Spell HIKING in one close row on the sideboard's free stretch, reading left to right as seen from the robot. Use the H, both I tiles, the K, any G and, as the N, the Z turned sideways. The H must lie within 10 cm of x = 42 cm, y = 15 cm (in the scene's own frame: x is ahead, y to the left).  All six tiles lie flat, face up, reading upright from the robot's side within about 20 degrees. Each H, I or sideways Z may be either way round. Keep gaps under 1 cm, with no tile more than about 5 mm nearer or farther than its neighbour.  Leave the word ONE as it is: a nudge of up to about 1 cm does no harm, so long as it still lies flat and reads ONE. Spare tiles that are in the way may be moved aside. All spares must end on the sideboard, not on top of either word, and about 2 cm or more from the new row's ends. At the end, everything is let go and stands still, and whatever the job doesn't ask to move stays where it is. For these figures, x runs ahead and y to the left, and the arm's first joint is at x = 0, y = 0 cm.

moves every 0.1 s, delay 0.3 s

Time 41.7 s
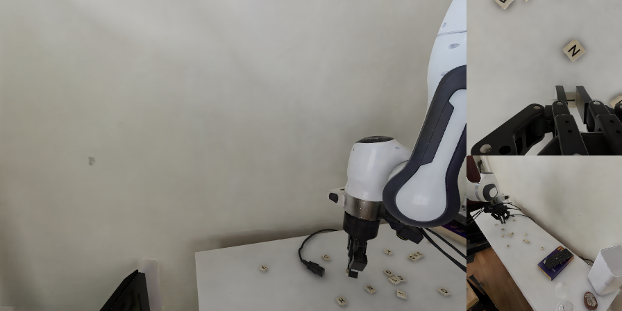C517 R575617366500600499467499406017e610453329

R496496488501471500490
R497498491501471500490
R498500494501471501490
R499502496501472501490
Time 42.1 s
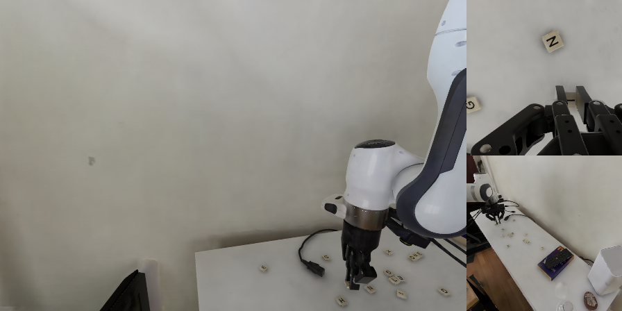C517 R571617358501600499495499400017e607452327

R499505498501475501490
R499507499500479501490
R499509501500486501490
R498510503500492501490
